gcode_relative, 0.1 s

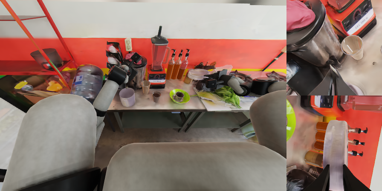R 548 -347 309, 84 38 -38, 35 16 92, 17. L 601 114 315, 80 -31 -52, -54 -74 -39, 3. Base. Camera 66 60 636, 70 -1 -71, -1 -100 1

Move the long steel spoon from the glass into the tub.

T1 G91 G1 X0.0 Y0.0 Z0.0 A0.0 B0.0 C0.0 S0.0
T2 G91 G1 X-0.7 Y2.0 Z0.0 A0.0 B0.0 C0.0 S0.0
